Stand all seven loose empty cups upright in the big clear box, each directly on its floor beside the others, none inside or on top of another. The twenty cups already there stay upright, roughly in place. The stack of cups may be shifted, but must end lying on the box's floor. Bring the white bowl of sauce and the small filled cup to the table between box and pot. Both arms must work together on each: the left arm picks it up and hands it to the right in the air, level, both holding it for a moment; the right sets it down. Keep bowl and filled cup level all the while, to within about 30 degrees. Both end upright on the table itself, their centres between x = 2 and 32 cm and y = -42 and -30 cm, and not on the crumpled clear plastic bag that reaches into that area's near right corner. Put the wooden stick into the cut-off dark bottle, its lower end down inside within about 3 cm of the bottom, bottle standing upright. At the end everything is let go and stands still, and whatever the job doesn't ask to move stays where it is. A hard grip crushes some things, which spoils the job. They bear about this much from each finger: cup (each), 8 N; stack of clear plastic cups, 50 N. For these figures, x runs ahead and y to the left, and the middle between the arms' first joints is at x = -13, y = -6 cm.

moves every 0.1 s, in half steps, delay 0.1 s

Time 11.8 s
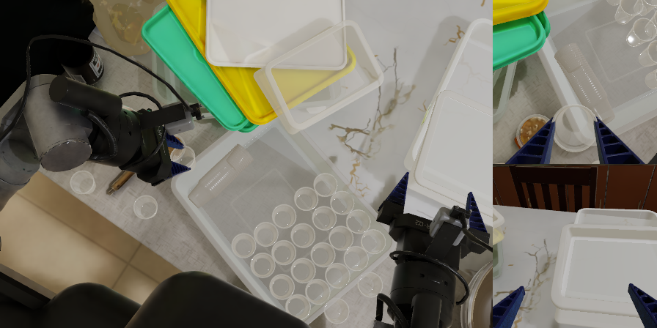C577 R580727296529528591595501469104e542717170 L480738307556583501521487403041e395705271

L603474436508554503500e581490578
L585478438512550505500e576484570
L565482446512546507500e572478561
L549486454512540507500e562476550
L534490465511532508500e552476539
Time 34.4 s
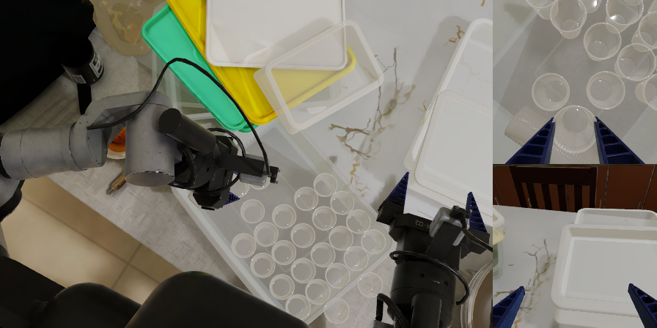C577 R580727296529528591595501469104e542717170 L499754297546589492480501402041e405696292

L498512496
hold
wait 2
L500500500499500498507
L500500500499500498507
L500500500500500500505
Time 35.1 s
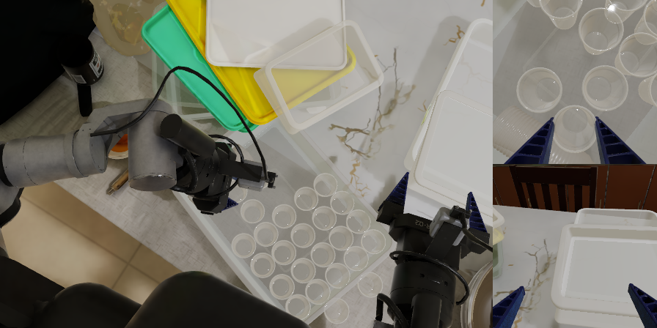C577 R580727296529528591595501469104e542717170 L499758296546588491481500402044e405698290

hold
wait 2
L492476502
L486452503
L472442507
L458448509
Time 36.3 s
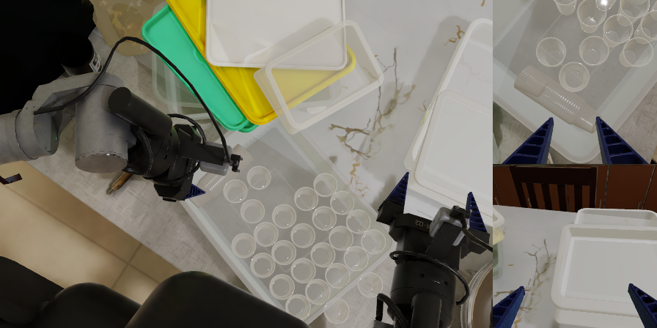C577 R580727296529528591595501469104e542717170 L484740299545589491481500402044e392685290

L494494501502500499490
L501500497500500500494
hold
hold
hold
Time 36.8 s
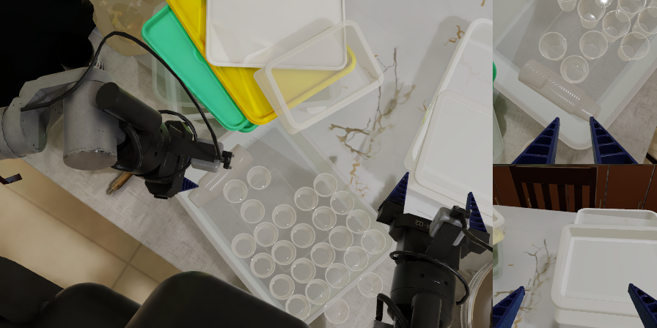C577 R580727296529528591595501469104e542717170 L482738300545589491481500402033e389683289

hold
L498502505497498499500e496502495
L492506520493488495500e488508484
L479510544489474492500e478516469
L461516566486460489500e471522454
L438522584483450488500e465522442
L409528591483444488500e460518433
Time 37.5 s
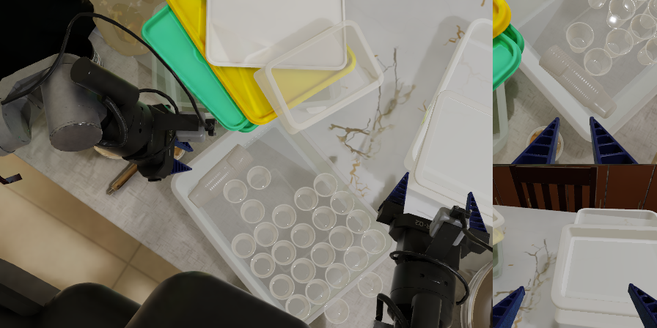C577 R580727296529528591595501469104e542717170 L476741310553585494501492400033e385686282

L383532593486438489500e458512427
L360534586487436491500e460506424
L348530572490442494500e466502430
L354524556494448496500e472496438
L378518537495460498500e479494452
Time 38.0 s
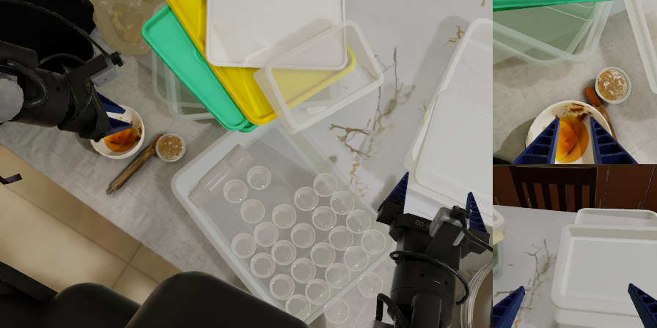C577 R580727296529528591595501469104e542717170 L444748331558580514549479416033e375688266

L423510520497476499500e489494472
L469504509500490500500e494498487
L492500502
hold
hold
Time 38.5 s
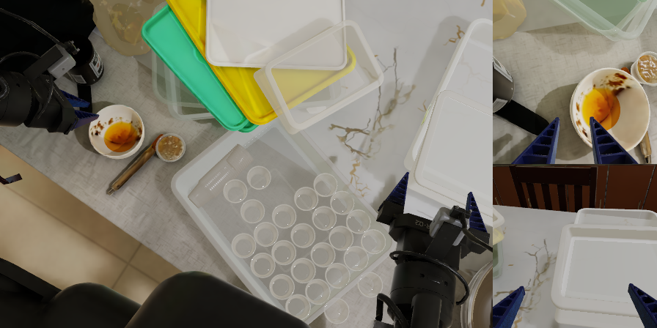C577 R580727296529528591595501469104e544716169 L431750335556580521561477424033e373687260

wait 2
R489508483490490498500
R481516465482478495500
R478520455477472494500
R476522451475472494500
R476520451475472494500
R476522451475472494500
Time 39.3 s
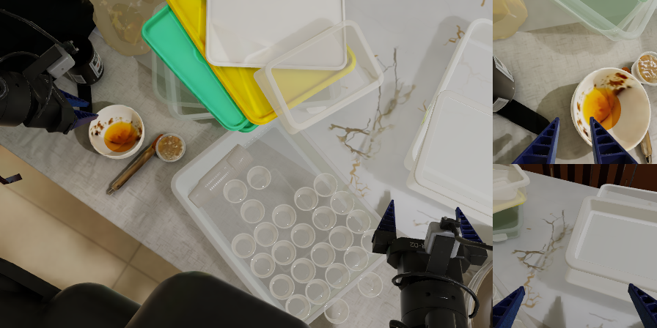C577 R574732286511544589599494490104e559705160 L431750335556580521561477424033e373687259

R476524451474472493500
R476524451474470493500
R476526451475470494460
R479528452475472494460
R480530454475472494464
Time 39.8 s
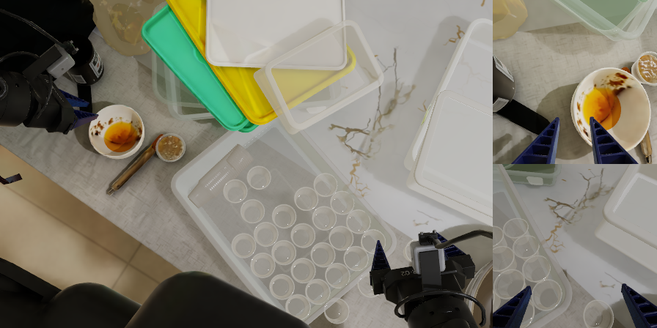C577 R567738274491563577598490519081e577687156 L431750335556580521561477424033e373687259

R478532455475472494483
R480534454475472494493
R479534457475472494500
R490520476485484496500
R490516480488486497500
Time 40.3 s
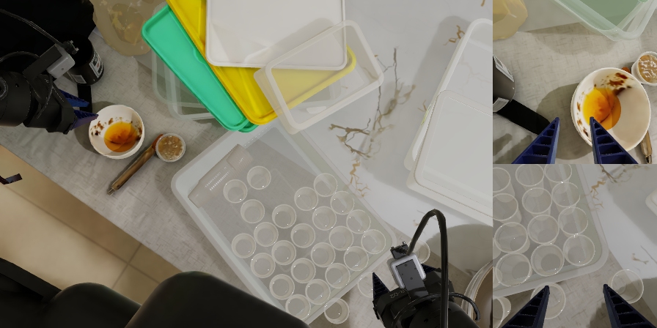C577 R562746263477579558589493544055e586675161 L431750335556580521561477424033e373687259

R488522475486482498500
R490520476486484498500
R494514483490490498500
R494512487492492497500
R494512487493492499500
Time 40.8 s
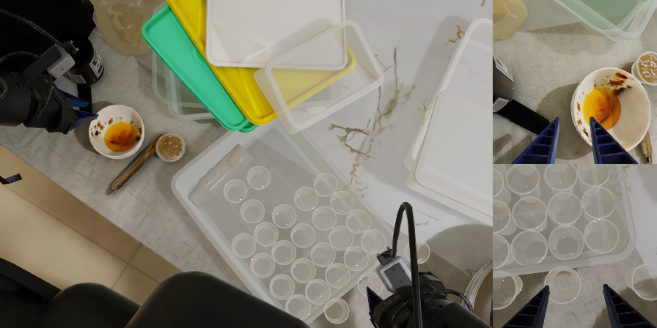C577 R559750257473584546583497556055e589674165 L431750335556580521561477424033e373687259

R495510489493492499500
R497510490493492499500
R496510491493492499500
R497512488493494499500
R496508493496496500500
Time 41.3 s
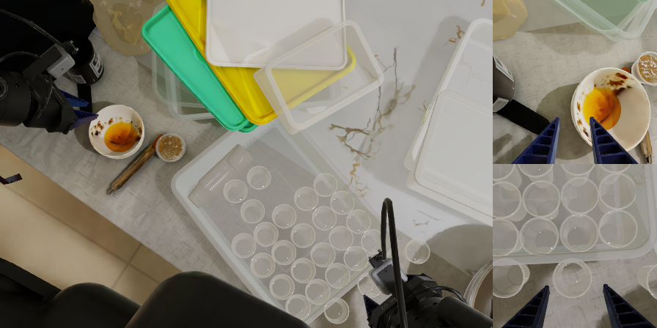C577 R558753255471588538579499562055e590674168 L431750335556580521561477424033e373687259

R498504496
hold
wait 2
R496514506e496516506
R486538516e488544517
R483544520e487550520
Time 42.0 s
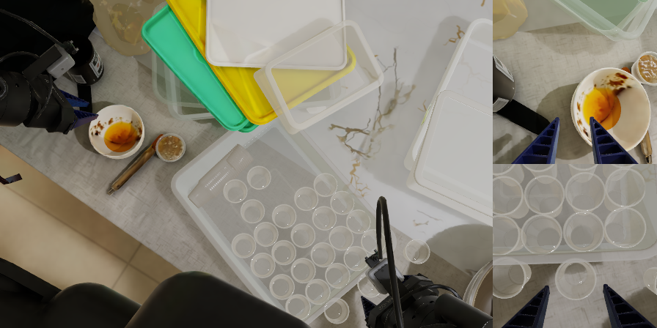C577 R557756255470588537578500563055e590676169 L431750335556580521561477424033e373687259

R489524510e493526512
R499506503
hold
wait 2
R502500499499500498494
R500500500499500498494
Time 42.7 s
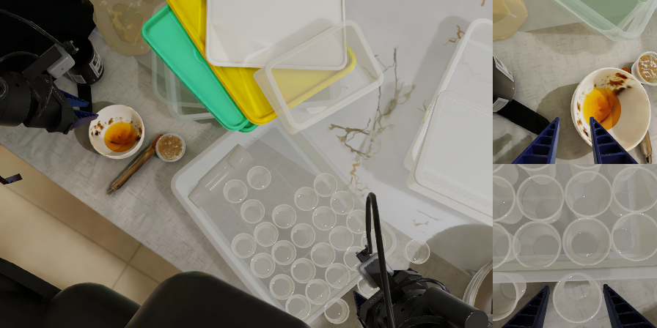C577 R555760257470588537578501563054e589682171 L431750335556580521561477424033e373687259

R498498501502498499488
R498500501500500500488
R502500499500500500491
hold
hold
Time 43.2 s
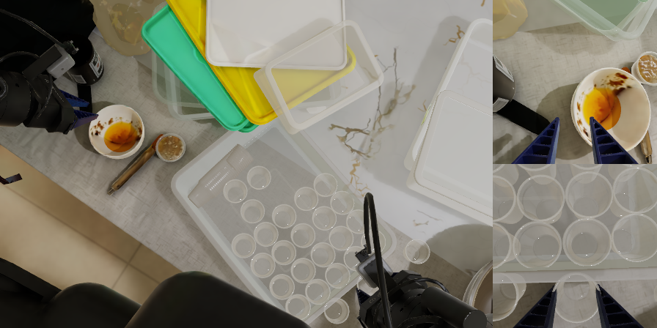C577 R555760257470588537578500563039e589682171 L431750335556580521561477424033e373687259

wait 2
R507496492500504500500
R513490485
R510460484500510500500
R506432490500514500500
R497418504502516499500
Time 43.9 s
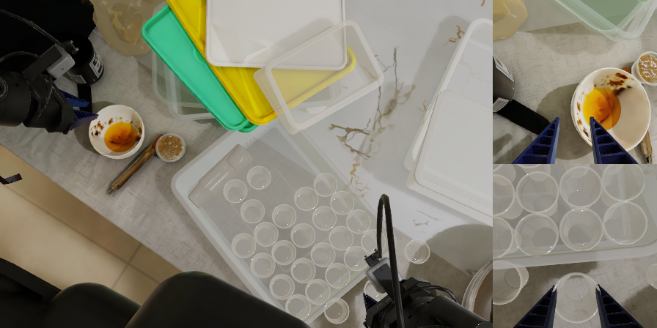C577 R557755254473588538582501558039e590677168 L431750335556580521561477424033e373687259

R493416512502520499500
R491450509502510499500
R498482505
R499498498
hold
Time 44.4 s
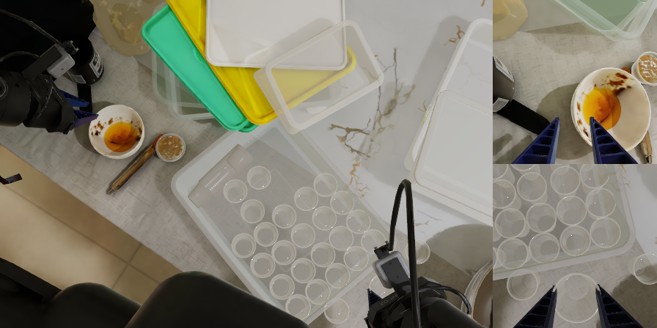C577 R557742255477588541587500549039e592671168 L431750335556580521561477424033e373687259

hold
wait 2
R485494525498506501500
R473486549499514503500
R465486564503512501500
R465496561502512499500
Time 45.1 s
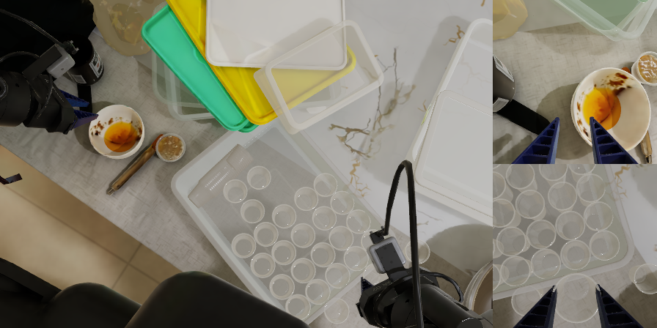C577 R553741261479588542590501543039e592677176 L431750335556580521561477424033e373687259

R464500562500512500500
R464500562500512500500
R465498561500512500500
R465500561500512500500
R466504563500512500500
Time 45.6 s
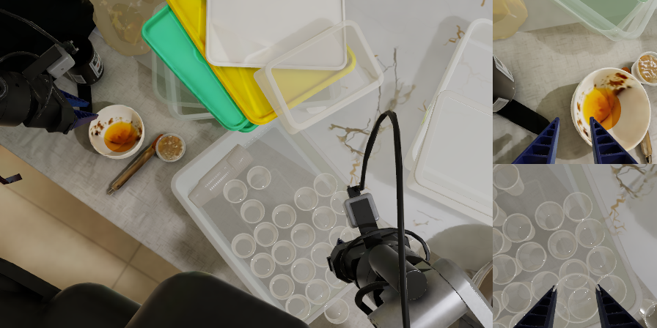C577 R544740277485588544595501531039e588690197 L431750335556580521561477424033e373687259

R465506560500512500500
R466508559500512500500
R466512559500512500500
R468516558499514498500
R469518555499512498500e471498563
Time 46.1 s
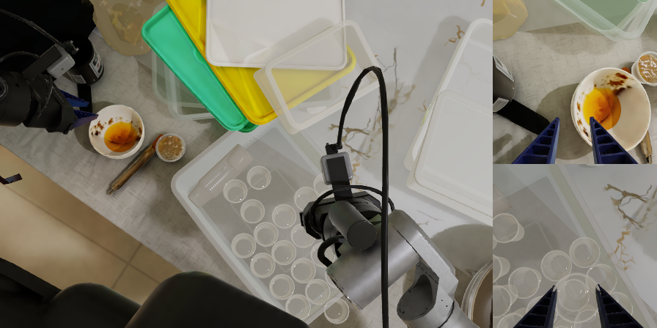C577 R536742293490588546598501520039e580696215 L431750335556580521561477424033e373687259

R481510534500506500500e490488538
R488510530500506500500
R485512532500508500500
R480512532500508500500
R487508524
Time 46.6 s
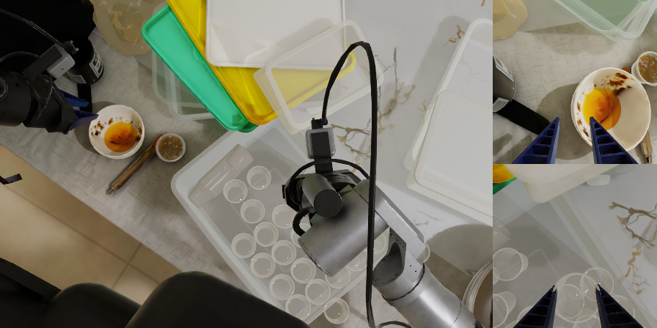C577 R530745302494588547599501512039e574696225 L431750335556580521561477424033e373687259

R491508518499504498500
R493506517e494490521
R491506513500502500500e497488517
R495504513500504500500
R495506512
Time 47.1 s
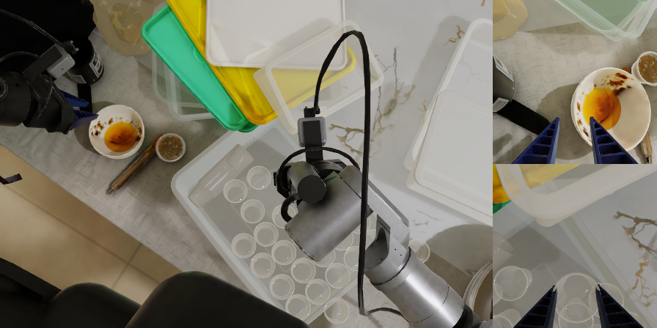C577 R528747307495588547600501509039e572695230 L431750335556580521561477424033e373687259

R491504513
R494506514500502500500
R495502509
hold
hold
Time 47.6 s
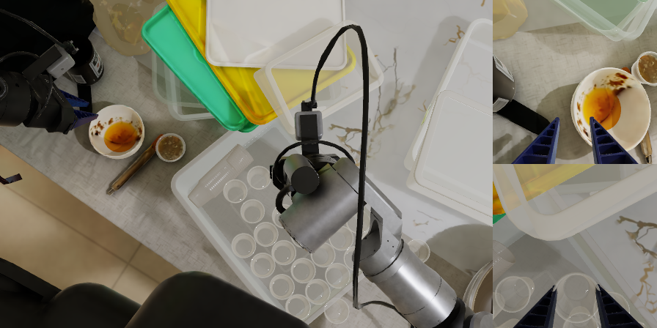C577 R527748309496588547600501507039e570695232 L431750335556580521561477424033e373687259

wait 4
R502518504
R503532505499502498500
R500526500
R497520499
R501522502
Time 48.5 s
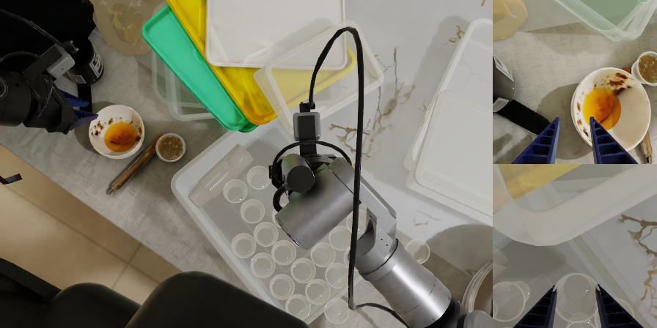C577 R527752310497588547600500506039e568696232 L431750335556580521561477424033e373687259

R502526499
R500518500
R499516498
R499514498
R499516498
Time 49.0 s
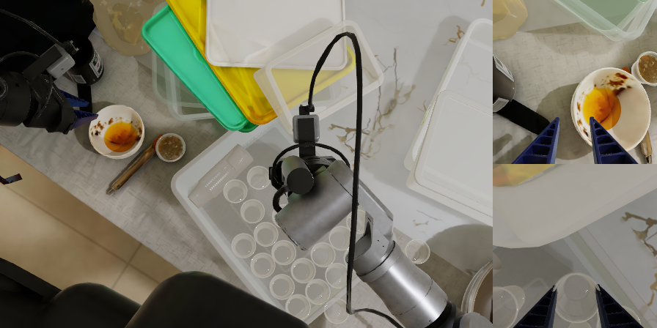C577 R527756310497588547600500506039e568698231 L431750335556580521561477424033e373687259

R500516500
R500512500
R499506498500500500509
R497504499500500500509
R499502498500500500506
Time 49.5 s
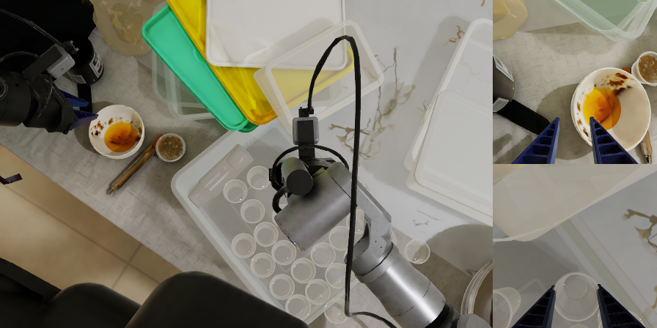C577 R527759310498588547600500506044e568698230 L431750335556580521561477424033e373687259

hold
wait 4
R500474500500494500500
R498448501500486500500
R512438497503480501500
R525446483503478501500
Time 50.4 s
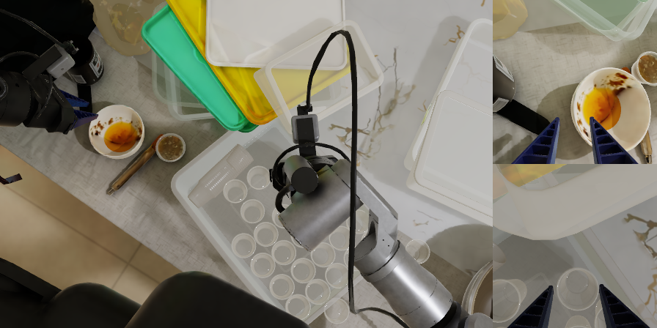C577 R527753309494588546599500513047e570696230 L431750335556580521561477424033e373687259

R541468471500480500507
R545486465500480500507
R550496460500482500500
R550498460501484502500
R550498460501484502500
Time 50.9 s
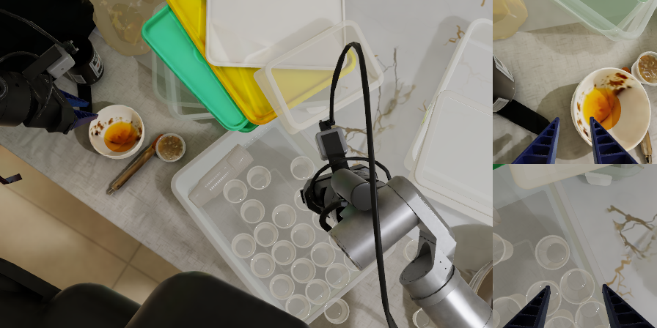C577 R538747301486588545595500531053e582690220 L431750335556580521561477424033e373687259

R550500460500484500500
R548500461500484500500
R550500460500484500500
R552498461500484500500
R550498462498484501500
